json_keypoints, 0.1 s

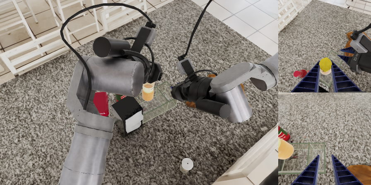R 432 -139 106, 75 -5 -66, -6 -100 1, 31. L 463 -35 255, 37 -66 -65, -87 -50 1, 26. Camera 121 230 770, 46 -30 -84, -55 -83 0
{"right": {"points": [342.0, -133.7, 185.2, 433.3, -113.8, 105.8, 430.3, -165.1, 106.1]}, "left": {"points": [418.1, 44.2, 332.7, 443.1, -46.7, 255.0, 482.9, -23.7, 254.5]}}

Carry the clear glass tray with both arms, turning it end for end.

{"right": {"points": [343.9, -133.1, 181.0, 435.8, -113.8, 102.2, 432.9, -163.9, 102.5]}, "left": {"points": [418.3, 44.3, 339.9, 449.5, -43.7, 262.7, 478.4, -26.9, 262.5]}}
